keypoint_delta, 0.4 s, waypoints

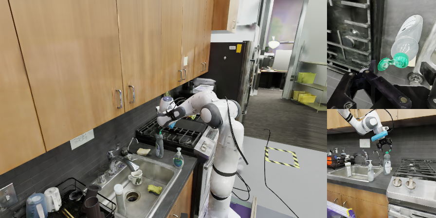R -28 642 1298, -16 90 41, -39 33 -86, 78. Camera 880, 0 34 94, 100 0 0

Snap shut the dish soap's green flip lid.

R498512511501496500499496512
